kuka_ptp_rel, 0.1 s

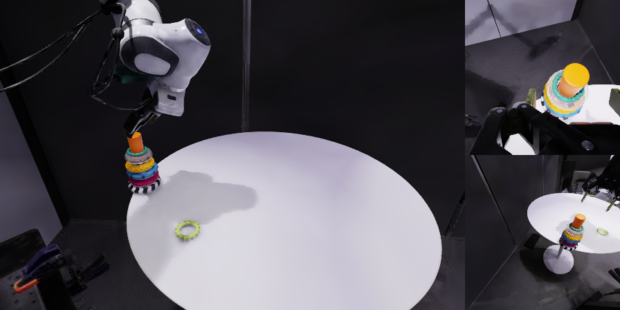R joints -5 14 13 -121 42 116 49, 502 210 225, -23 62 -75, 92 39 4, 87. Camera 205 -498 539, 59 64 -49, 72 -69 -2

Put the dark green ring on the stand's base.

PTP_REL {A1 -0.12, A2 0.51, A3 0.00, A4 0.07, A5 0.73, A6 0.11, A7 0.21}
GRIP(87.6)
